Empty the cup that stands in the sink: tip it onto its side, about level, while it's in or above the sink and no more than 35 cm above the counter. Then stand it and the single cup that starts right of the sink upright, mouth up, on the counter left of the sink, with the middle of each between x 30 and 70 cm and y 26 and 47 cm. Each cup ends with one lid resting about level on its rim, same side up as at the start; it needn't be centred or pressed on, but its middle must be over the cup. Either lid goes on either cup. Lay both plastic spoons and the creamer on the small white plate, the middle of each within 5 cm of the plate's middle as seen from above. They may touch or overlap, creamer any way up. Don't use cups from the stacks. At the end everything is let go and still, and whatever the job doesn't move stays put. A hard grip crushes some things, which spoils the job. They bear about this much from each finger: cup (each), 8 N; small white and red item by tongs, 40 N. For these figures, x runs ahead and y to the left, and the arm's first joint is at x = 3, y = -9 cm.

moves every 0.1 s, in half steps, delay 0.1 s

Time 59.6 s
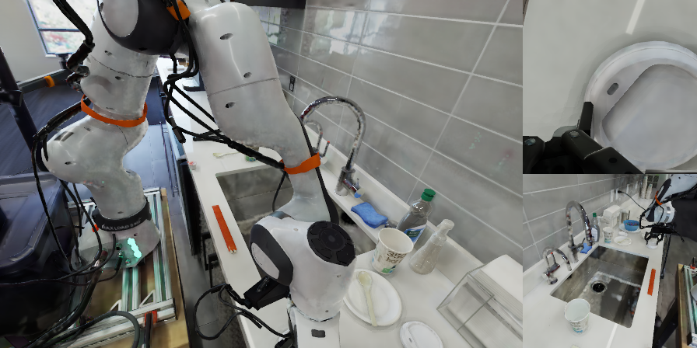C534 R529657311500600500575500566078e467508365

R483406558500492500490
R474398594502486502490
R470420613503480504490
R469444619503478504490
R468466609503478504490
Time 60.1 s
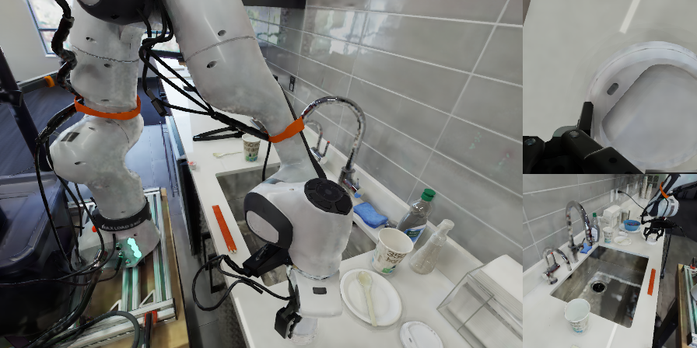C534 R529644323502600499570500572078e457500370

R470478599501478504490
R472484593500478504490
R478484592500476504490
R482484593498476502490
R486482593498476502490
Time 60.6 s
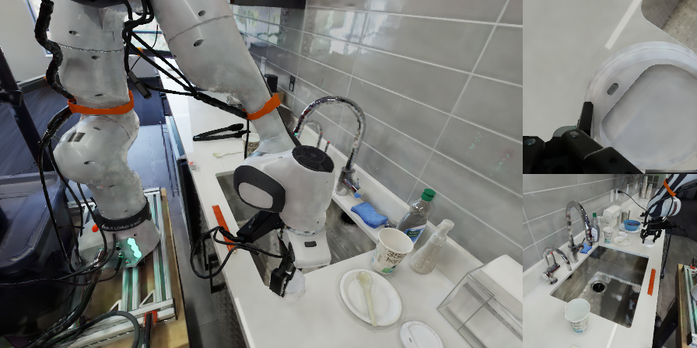C534 R525640342500600501557499582078e447494374

R487482591498476500490
R487482591498478500490
R487480589498478500490
R487480587496480500490
R487480587496480500490
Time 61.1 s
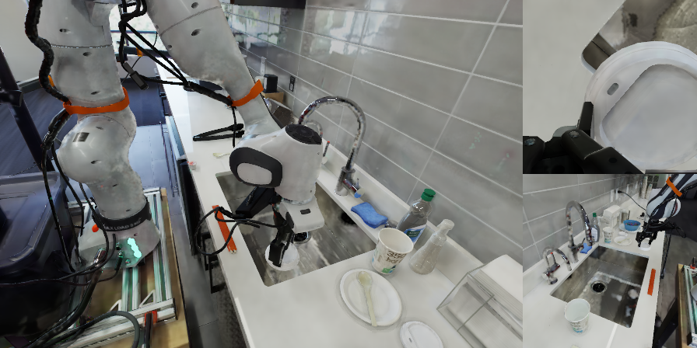C534 R522638361500600501544499590078e440492376

R487480589496480500490
R487480587498480500490
R487480587498482500490
R487480587496482500490
R485478587496482501490
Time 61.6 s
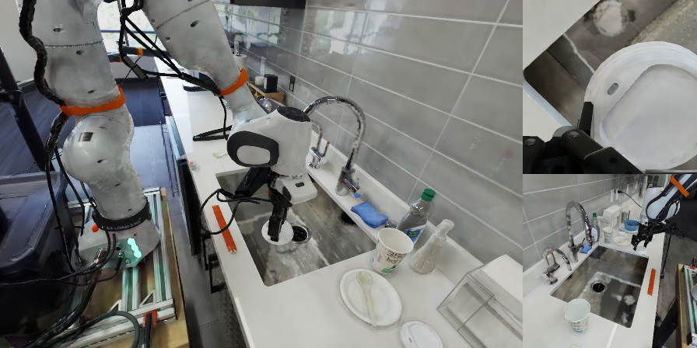C534 R520636379500600502531498595078e435490378

R485478587496482501490
R483478587496482501490
R483478585496484501490
R483478585496484503490
R483478587496484503490
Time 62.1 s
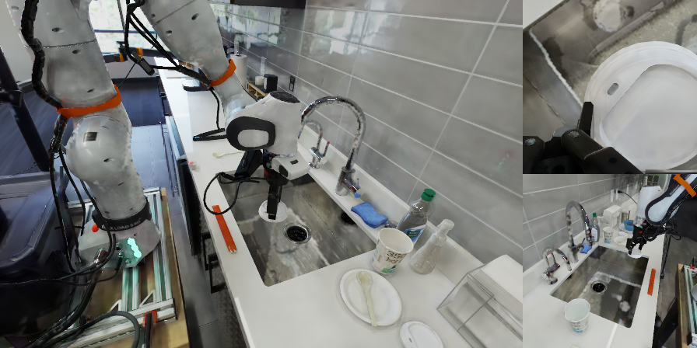C534 R517633397501600502519498598078e431490380

R483478585496484503490
R485476587496484503490
R487476587496486503490
R491474588496486503490
R495474590496486503490
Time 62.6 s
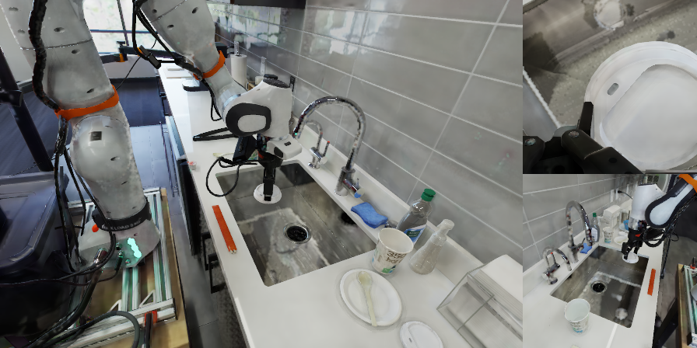C534 R513630414501600502507498600078e428489382

R495474592496486503490
R495476592496488503490
R494478594496488503490
R494478596496488503490
R496480596496488503490
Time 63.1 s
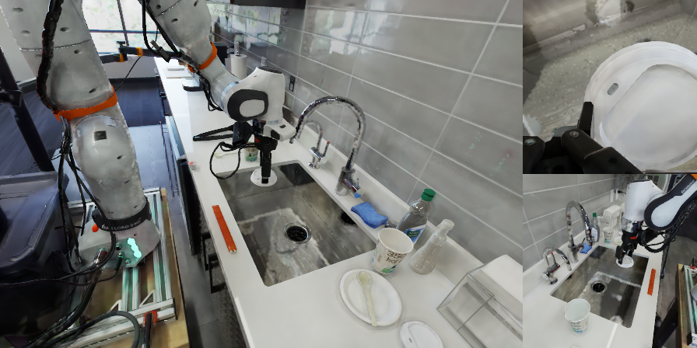C534 R509626431502600502496498600078e427489384

R496482598495488505490
R498486600495488505490
R498488600495488505490
R497490602495490505490
R497490604495490505490
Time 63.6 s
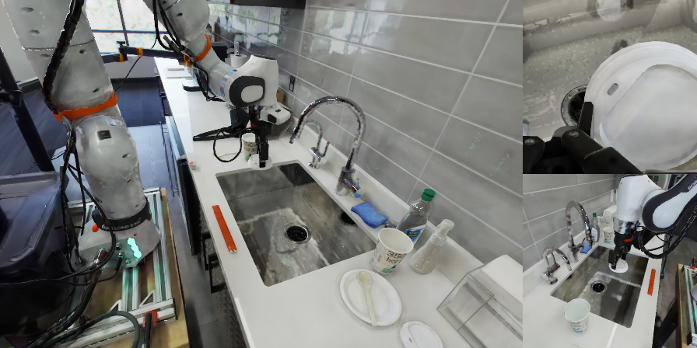C534 R506622448503600502485498599078e427489387

R497490602495490505490
R497490604495488505490
R497490604493488505490
R499492605493488505490
R499492605493488505490
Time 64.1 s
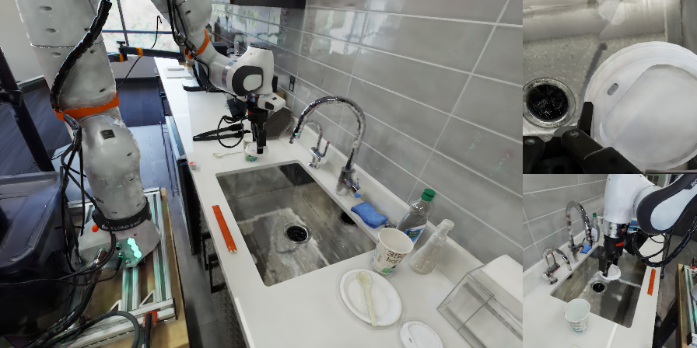C534 R503619466502600503476498597078e430491392

R501492605493488505490
R501492603493488505490
R501492605492488503490
R501492605492488503490
R501492605492488501490
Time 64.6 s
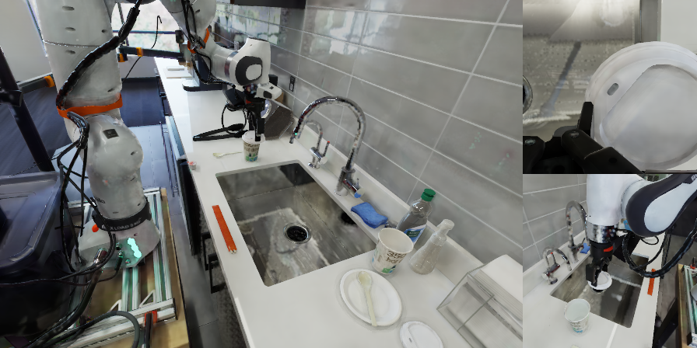C534 R499615484501600503467497594078e434493399

R503492605492488501490
R503494605492488501490
R505494601492490501490
R511500576492494501490
R512502566492494501490
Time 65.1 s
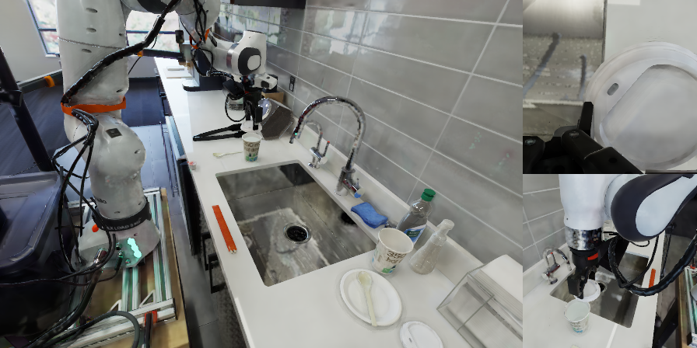C534 R496612501501600503458497591078e438496406

R513502558492496501490
R511500554492496501490
R512500552494496501490
R512502546494498501490
R513504538492498501490
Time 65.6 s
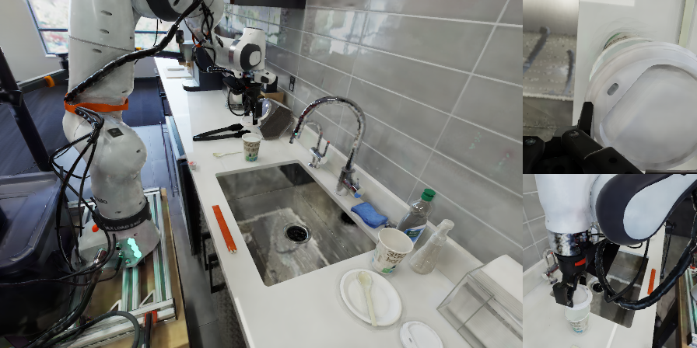C534 R495611510500600503454497589078e441499411

R514504532492498499490
R512504530492498499490
R513506524494500499490
R513504524494500499490
R513504522494500499490
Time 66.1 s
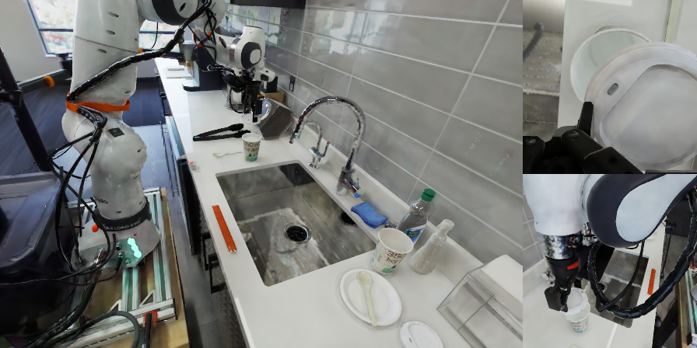C534 R494610514500600503452497587078e442500413

R514504520492500501490
R514506516492502501490
R515508512492502501490
R515508510494502499490
R515508508494502499490
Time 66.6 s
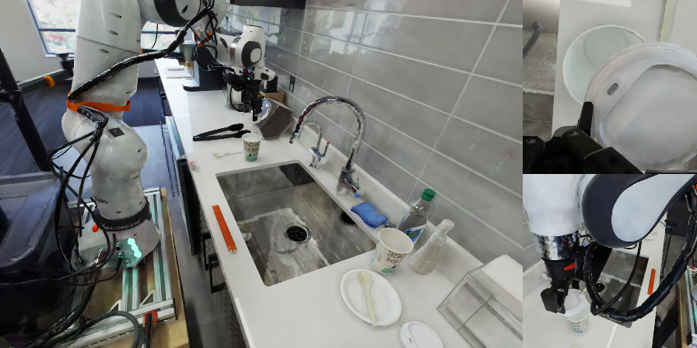C534 R494610516500600503451497587078e443501415

R515508508494502499490
R513506508
R511502509
R507500507
R504498502
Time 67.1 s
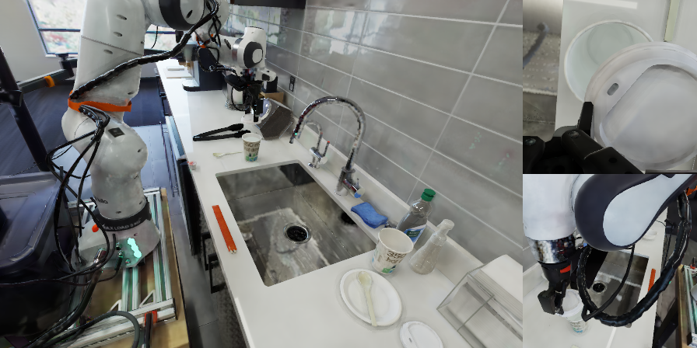C534 R495611517500600500452500587078e444503416

R502496498
R500496496
R499498496
R499498496
R497498496
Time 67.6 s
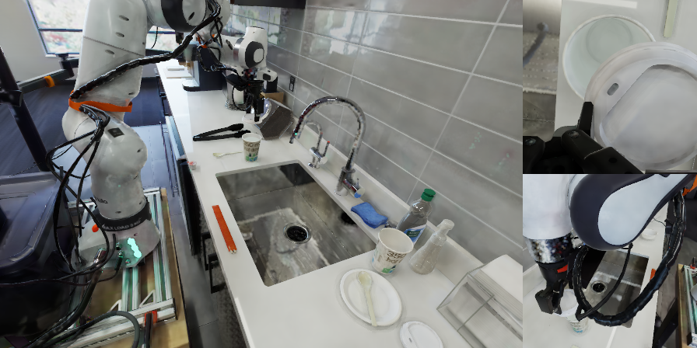C534 R496611517500600500452500588078e445503417

R499498496
R499498496
R499498496
R499498496
R499524480
R500544468
R501556460
R504546468
R505542476
R504538484
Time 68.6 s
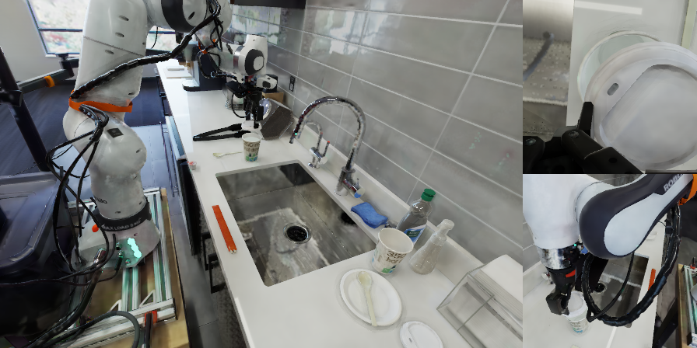C534 R496618512499600498453501588078e446503416

R503536488504496497490
R505534491504496497490
R507532495
R510530499
R510528503
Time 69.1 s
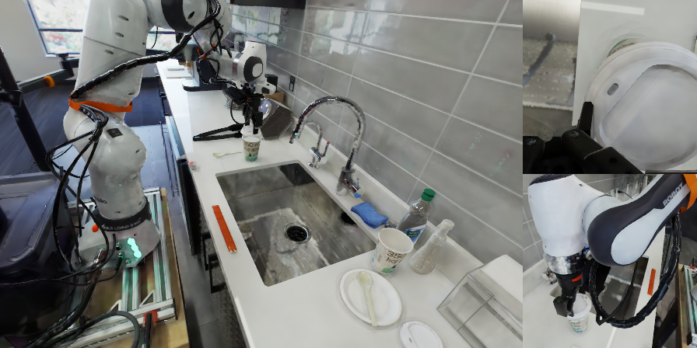C534 R495623510499600498453501588078e446504416

R511528507
R511528507
R511528509
R509522509
R509518507
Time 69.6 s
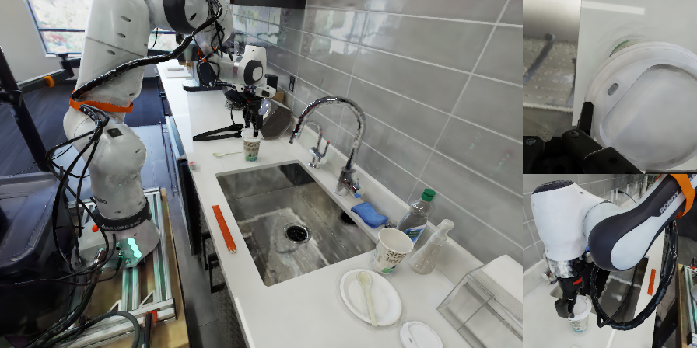C534 R496625510499600498453501588078e447504417

R509514507
R509512507
R509512507
R509512507
R507512505
